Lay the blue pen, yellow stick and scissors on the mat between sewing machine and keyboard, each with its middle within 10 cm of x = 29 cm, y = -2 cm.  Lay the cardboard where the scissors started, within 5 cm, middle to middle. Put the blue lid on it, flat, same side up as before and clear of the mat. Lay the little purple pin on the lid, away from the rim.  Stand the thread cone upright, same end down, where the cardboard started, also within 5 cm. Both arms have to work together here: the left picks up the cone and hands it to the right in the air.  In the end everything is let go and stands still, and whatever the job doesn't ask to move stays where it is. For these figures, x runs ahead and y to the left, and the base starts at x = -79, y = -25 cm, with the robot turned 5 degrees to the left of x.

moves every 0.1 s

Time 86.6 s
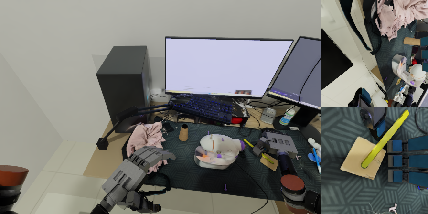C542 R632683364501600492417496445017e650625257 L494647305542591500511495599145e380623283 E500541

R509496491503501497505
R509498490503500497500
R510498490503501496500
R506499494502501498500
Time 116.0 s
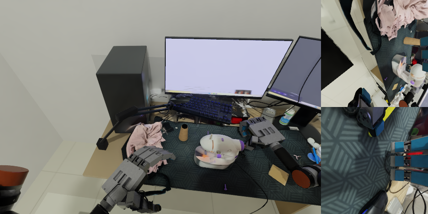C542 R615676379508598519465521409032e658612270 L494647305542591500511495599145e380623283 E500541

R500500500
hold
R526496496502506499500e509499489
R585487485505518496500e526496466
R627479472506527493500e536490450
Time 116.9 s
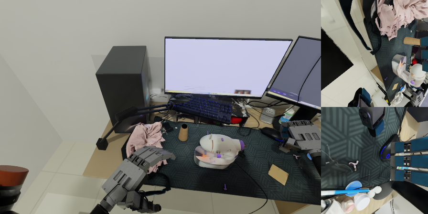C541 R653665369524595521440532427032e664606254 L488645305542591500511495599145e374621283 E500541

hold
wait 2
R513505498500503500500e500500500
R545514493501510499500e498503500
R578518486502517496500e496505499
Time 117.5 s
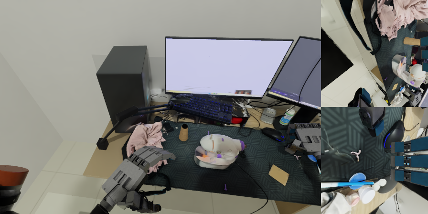C542 R673671367528594520433534434032e669609254 L494647305542591500511495599145e380623283 E500541

R592512479504520494500e495506499
R582501478505517493500e496506499
R551496485503510494500e497504499
R518498494501503497500e499501500
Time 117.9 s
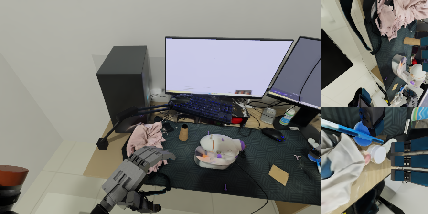C542 R701672360539590518424543451032e668611254 L494647305542591500511495599145e380623283 E500541

R503500499
hold
hold
hold
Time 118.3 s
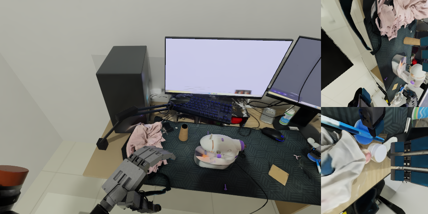C542 R702672360540590518424544451032e667611254 L494647305542591500511495599145e380623283 E500541

R500501500500500500519
R499503500500500500519
R499504500500500500527
R499504501501500500520
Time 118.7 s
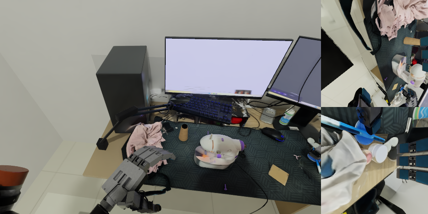C542 R702673360540590519424544452063e666612254 L494647305542591500511495599145e380623283 E500541

R499503501501500500527
R499504500500500500521
R500506500500500500509
R500509500
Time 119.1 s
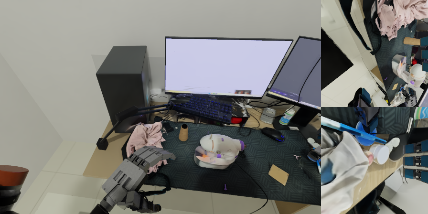C542 R702675360540590519424544452085e664614255 L494647305542591500511495599145e380623283 E500541

R500508500
R499506500
R494504496
R490502493
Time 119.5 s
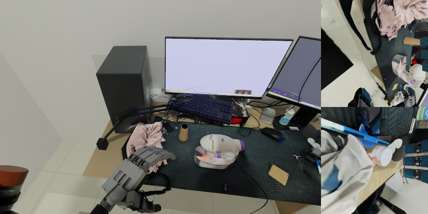C542 R701677360540589519424545452083e663616256 L494647305542591500511495599145e380623283 E500541

R489501492
R489501492
R493501495
R493501495
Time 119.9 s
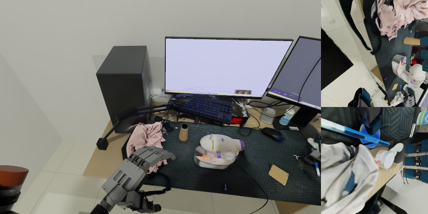C542 R696677357540590519424544452082e665615253 L494647305542591500511495599145e380623283 E500541

R489501492
R488501492
R489501492
R493501495
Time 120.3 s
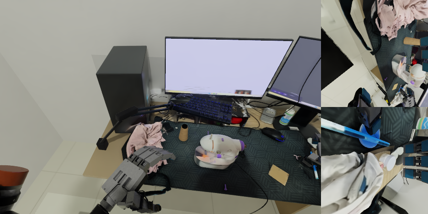C542 R691677354540590519424544452082e666614250 L494647305542591500511495599145e380623283 E500541

R493501495
R490501492
R489501491
R489501492
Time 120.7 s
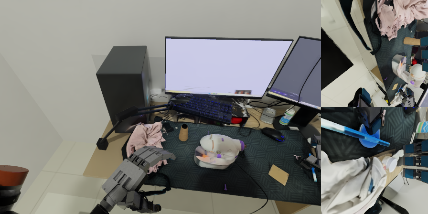C542 R687677350540589519424544452082e666614248 L494647305542591500511495599145e380623283 E500541

R493501495
R493501495
R490501492
R489501491
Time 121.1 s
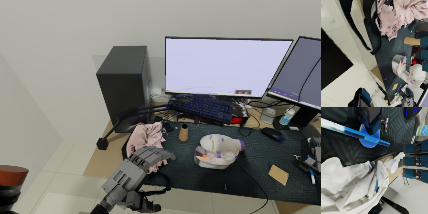C542 R683677348540589519424544452082e667614246 L494647305542591500511495599145e380623283 E500541

R490501491
R493502493
R492502493
R489501492
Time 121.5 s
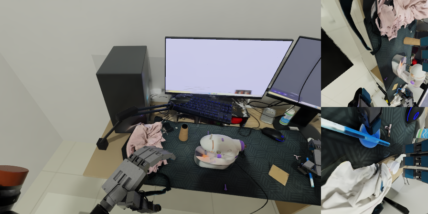C542 R680677345540589519424545452082e667615244 L494647305542591500511495599145e380623283 E500541

R489501491
R489501491
R492501493
R493501493
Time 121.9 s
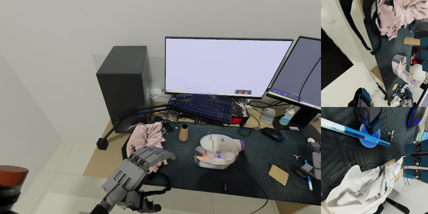C542 R676677341540590519424544452082e667615242 L494647305542591500511495599145e380623283 E500541

R491501493
R491501493
R492501493
R493502494
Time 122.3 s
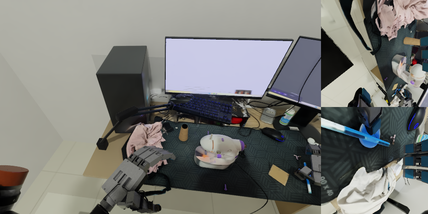C542 R673677339540590519424544452082e667615241 L494647305542591500511495599145e380623283 E500541

R494502495
R496495497
R498489499
R500488499500500500472
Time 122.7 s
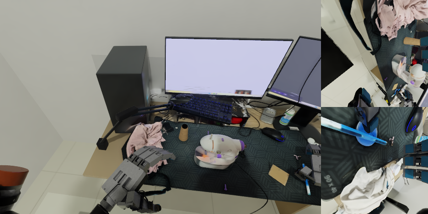C542 R671674337540590519424544452071e668614240 L494647305542591500511495599145e380623283 E500541

R501489500500500500470
R500490500500500500474
R500490500500500500473
R500495500500500500506
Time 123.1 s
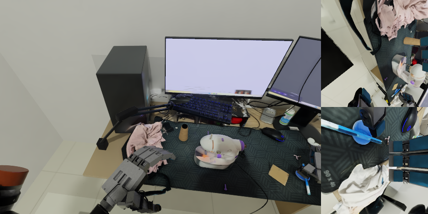C542 R671670337540590519424544452023e670612239 L494647305542591500511495599145e380623283 E500541

hold
hold
hold
R499498501501503502500e497503500
R496491503505510506500e489513501
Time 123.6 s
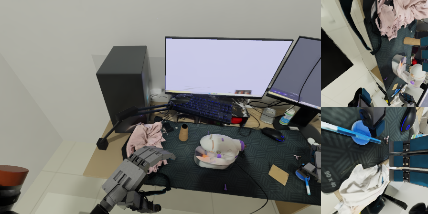C542 R671668338539590519421543457025e668614239 L494647305542591500511495599145e380623283 E500541

R494488501509520512500e477525502
R495494491508528518500e467532501
R493507476503532521500e461534499
R491520463498534523500e457532497
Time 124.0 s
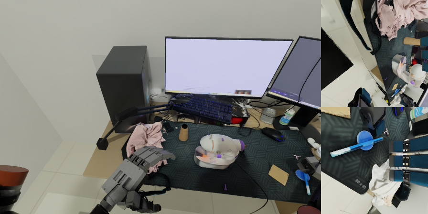C542 R669668330522597512402522500025e655626239 L494647305542591500511495599145e380623283 E500541

R485529456494531523500e458527496
R481529458492523519500e465519495
R486519473495514512500e479511496
R493508490498505505500e491504499
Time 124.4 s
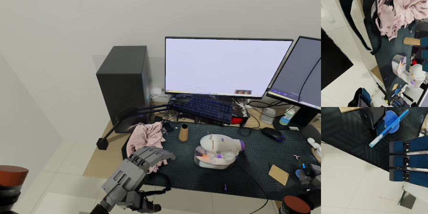C542 R664678316501600500404501529025e642633238 L494647305542591500511495599145e380623283 E500541

R498501499
hold
hold
hold
R500506500
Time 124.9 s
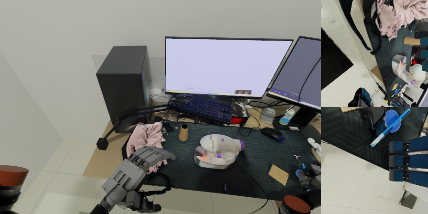C542 R663678316500600500404500529025e642634238 L494647305542591500511495599145e380623283 E500541

R500512500501499500500
R500510500
R500507499
R499507500
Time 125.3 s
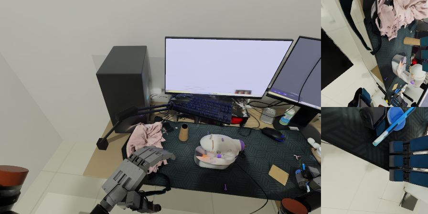C542 R663682316500600501404500528025e641634237 L494647305542591500511495599145e380623283 E500541

R500506500500499500492
R500505500500499500492
R500504499499500500494
R500503499
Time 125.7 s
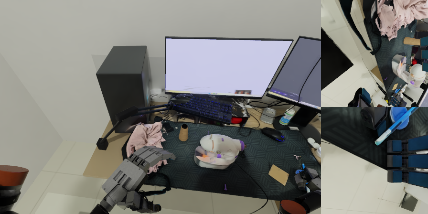C542 R663684316500600501404500528013e641634237 L494647305542591500511495599145e380623283 E500541

R500503500500500500494
R500502500
R500502500500500500494
R500502500500500500495
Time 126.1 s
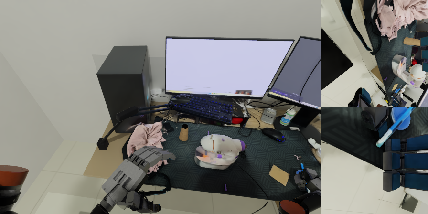C542 R663685316500600501404499527000e640634237 L494647305542591500511495599145e380623283 E500541

hold
hold
R500495499
R499490499
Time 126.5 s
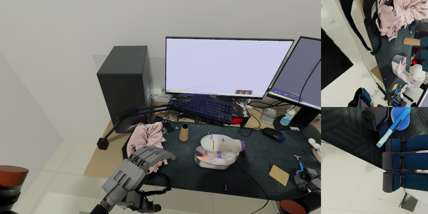C542 R663684316500600501404500527000e640634237 L494647305542591500511495599145e380623283 E500541

R495489501
R491490503
R490491504
R490491503
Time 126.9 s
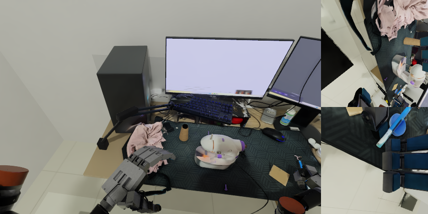C542 R660680316500600500404500528000e640634238 L494647305542591500511495599145e380623283 E500541

R491492503
R495496502
hold
hold
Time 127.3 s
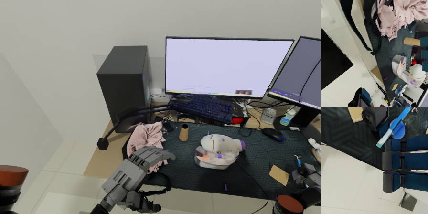C542 R658678317500600501404500528000e639635240 L494647305542591500511495599145e380623283 E500541

hold
R500498505501498499500e501499502
R497493521504493498500e505497506
R492486540508487497500e509495511
R486480554510481495500e513492515
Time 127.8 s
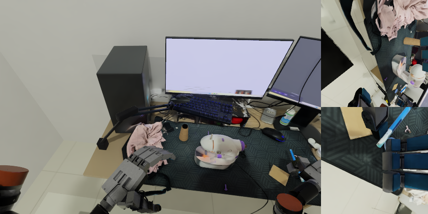C542 R655674330503599510401501512000e642633243 L494647305542591500511495599145e380623283 E500541

R479477561510476493500e516490518
R472476562510472493500e518487519
R467479558508470493500e520485519
R464486550505471492500e520483520
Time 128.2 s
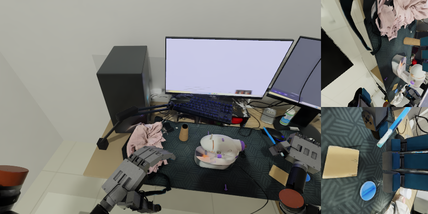C542 R641665357505597525406512469000e650627251 L494647305542591500511495599145e380623283 E500541

R465494539502472491500e519482520
R470502528498473491500e519481516
R477510518495477492500e517482513
R486515510494482493500e514484511
